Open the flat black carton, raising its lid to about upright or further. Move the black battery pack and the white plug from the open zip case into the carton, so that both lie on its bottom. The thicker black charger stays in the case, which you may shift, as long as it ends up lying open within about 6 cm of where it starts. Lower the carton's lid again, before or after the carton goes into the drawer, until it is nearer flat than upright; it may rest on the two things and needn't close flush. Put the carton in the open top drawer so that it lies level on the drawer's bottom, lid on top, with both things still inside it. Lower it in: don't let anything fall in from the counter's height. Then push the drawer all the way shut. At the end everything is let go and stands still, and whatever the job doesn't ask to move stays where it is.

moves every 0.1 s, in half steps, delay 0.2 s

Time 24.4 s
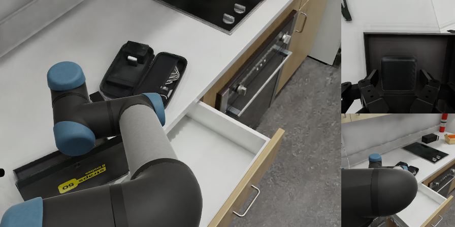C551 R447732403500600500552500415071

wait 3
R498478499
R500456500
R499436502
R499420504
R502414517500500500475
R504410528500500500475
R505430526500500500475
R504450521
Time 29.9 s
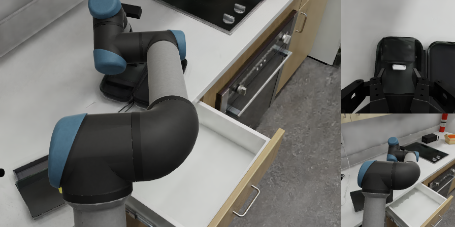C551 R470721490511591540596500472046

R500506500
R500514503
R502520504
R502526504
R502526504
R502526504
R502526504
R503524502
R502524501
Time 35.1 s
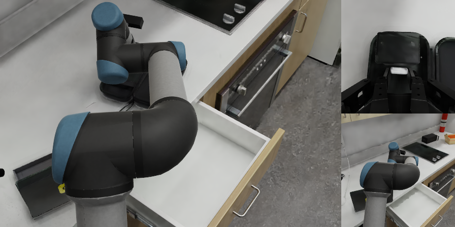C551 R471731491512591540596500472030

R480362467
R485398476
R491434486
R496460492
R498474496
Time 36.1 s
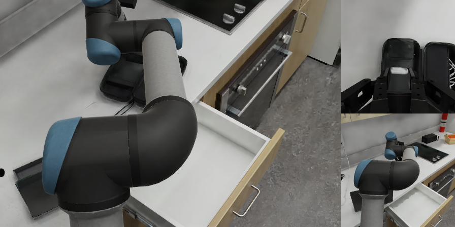C551 R468710486512591540596500472030

hold
R500504500
R500504500
R500504500
R500504500
R500504500
R500504500
R500504500
R500504500
R500504500
R500504500
R500504500
R500504500
R500504500
R500504500
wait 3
R493502490498502503490
R476508462492508511490
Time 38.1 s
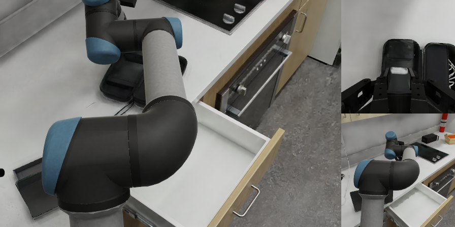C551 R468709486512591541596500472030

R450516414483516522490
R421520360473526535490
R394522299462538547490
R375524244452550554490
R399516285460542543490
R395516255453548545490
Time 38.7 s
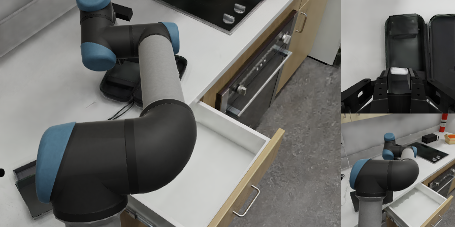C551 R459713472503595530592509462029

R394514229446554542490
R417508282456544535490
R415508255449550531490
R419506246445552529490
R438502297456542522490
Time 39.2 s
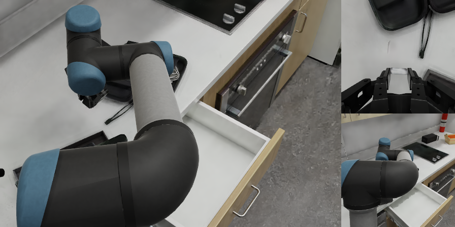C551 R443717435486599506577515438029

R442500295455544519490
R451498317458538516490
R461498350466532512490
R471496393476522509490
R482494434486514505490
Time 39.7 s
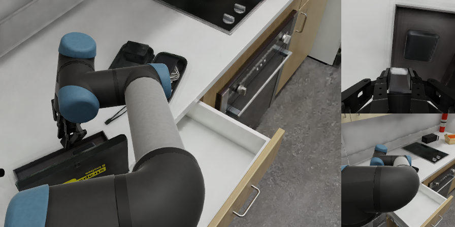C551 R434719404474596487559505419029

R489492464493508502490
R495492484
R497492490
R498492496
R500492497
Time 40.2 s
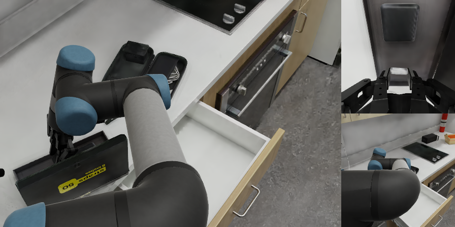C551 R431719393470593481553499415029

R498494499
hold
hold
hold
hold
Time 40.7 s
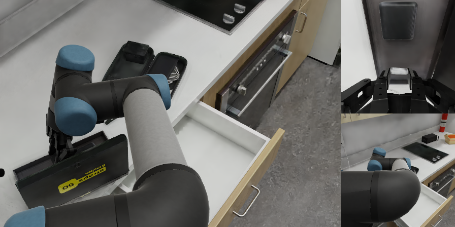C551 R431718393470593481552500415029

hold
R502514501
R502526501
R502538501
R502546501
R502552501
R502554501
R502556501
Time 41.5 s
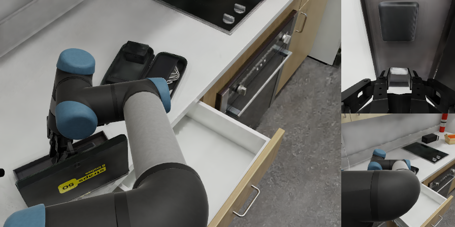C551 R431721393470593482552500415029

R502554501
R502546501
R502538501
R502530501
R502522501
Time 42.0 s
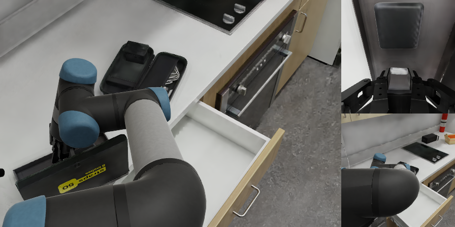C551 R431728393470593482552500415029

R501516498500500500514
R501512498500500500514
R501510498500500500514
R502508501499500502514
R502506501497500500511
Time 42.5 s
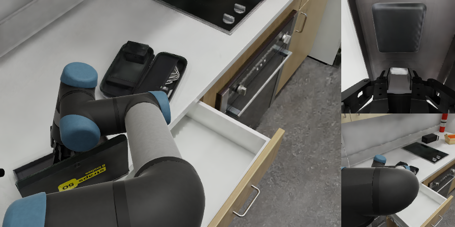C551 R431730393470593482552500415031

R502506501
R502504501
hold
hold
hold
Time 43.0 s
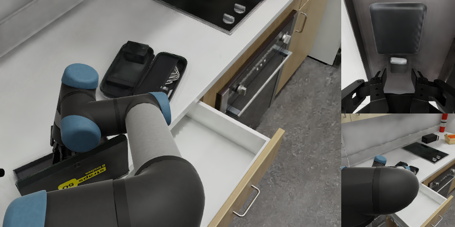C551 R431731393469593481552500415044

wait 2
R500478500
R500458500
R500438500
R500422503
R501416516503500500476
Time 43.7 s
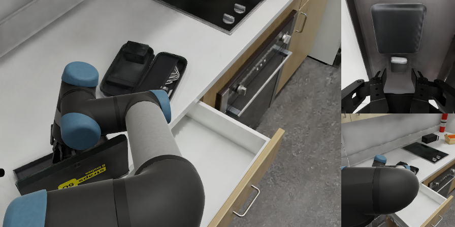C551 R431730393469593480552499415044

R501414528503500500476
R501434526503500500476
R500454520
R502472511503500500490
R501484506
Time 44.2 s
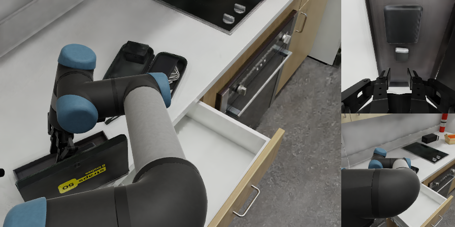C551 R431719395469593481552499415025

R502490501
R502492501
R501496498
hold
hold
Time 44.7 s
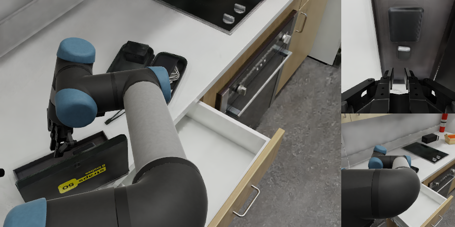C551 R431716397470593481552500415020

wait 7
R502500501
R505502504502494501500
R511504506504486501500
R517506508510478500500
R524508511513468500500
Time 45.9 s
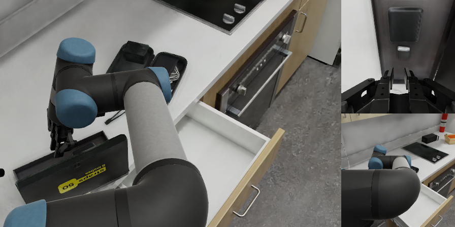C551 R431716396470594482553501415020

R532510514518458499500
R538512516521450499500
R547512518524440498500
R551512519525434497500
R557512521528428496500
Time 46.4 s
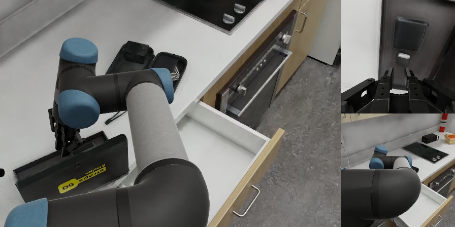C551 R435718398473595484567506426020

R560512523529422495500
R563512523528418493500
R565510524529416492500
R566510522527414491500
R567508524524414491500
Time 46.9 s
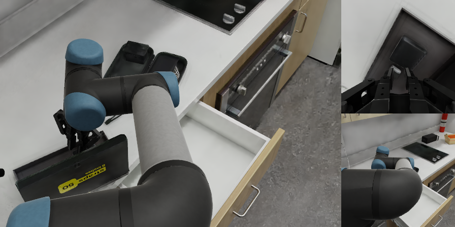C551 R443720401480597488589513457020

R567508521523414490500
R567506521520416487500
R565506520517420488500
R561504519517424488500
R558502516514428488500
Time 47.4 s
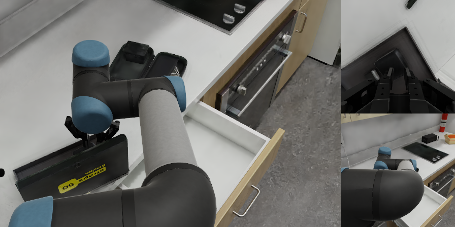C551 R453722404489599494599511502020

R552502514511434488500
R546500512508442489500
R540500510507452490500
R531498509506462492500
R522498507505472494500
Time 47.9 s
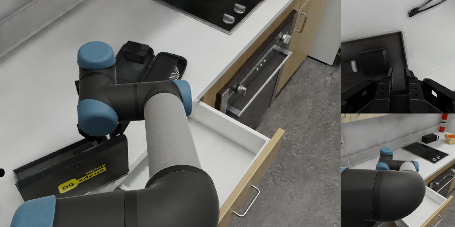C551 R461722407497600498592504538020

R516498505504482495500
R510498503502490497500
R506498502
R504496501
R502496501
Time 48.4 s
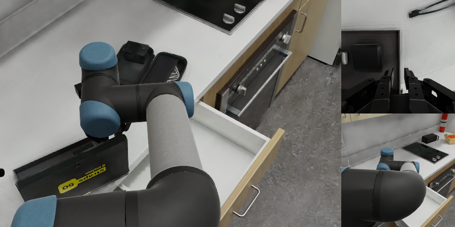C551 R464723407500600500586500550020

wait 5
R500508500
R500516500
R500524500
R498530499
R498532499
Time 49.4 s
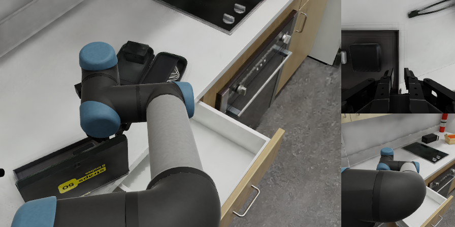C551 R465723408500600500586500551020

R500534497
R500534497
R500532497
R500532497
R498530499
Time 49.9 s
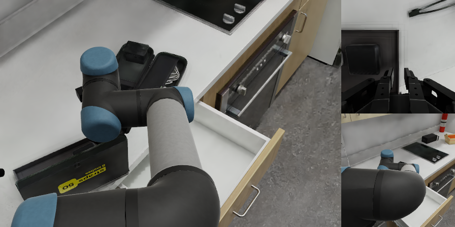C551 R465726408500600501586499551020

R498528499
R498526499
R500524497
R500522497
R500522497
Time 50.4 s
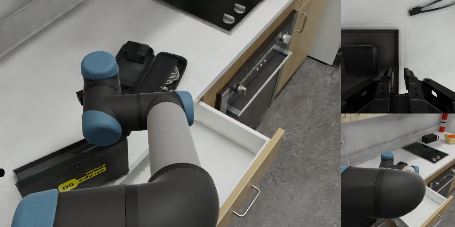C551 R465729408500600501586499551020

R500520497
R500520497
R500518497
R500518497
R498518499
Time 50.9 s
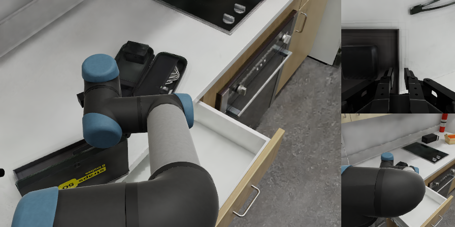C551 R465730408500600501586499551020

R498518499
R498518499
R500518497
R500518497
R500518497
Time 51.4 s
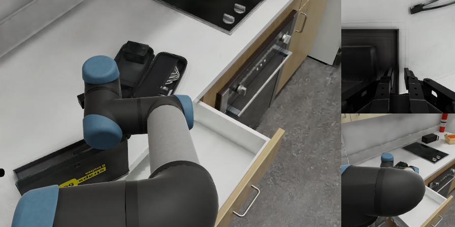C551 R465732408500600501586499551020

R500518497
R500516497
R500514497
R500512497
R500510497
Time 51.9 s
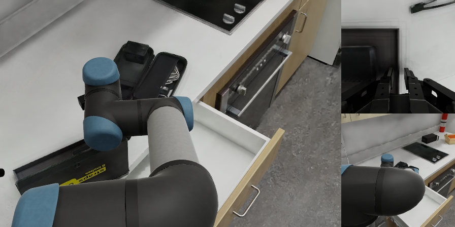C551 R465733408500600501586499551020

R500508497
R498506499
hold
hold
hold
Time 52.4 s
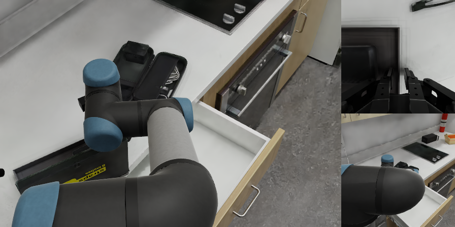C551 R465734407500600500586500551020

hold
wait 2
R500498500500500500480
R500498500500500500480
R500498500500500500480
hold
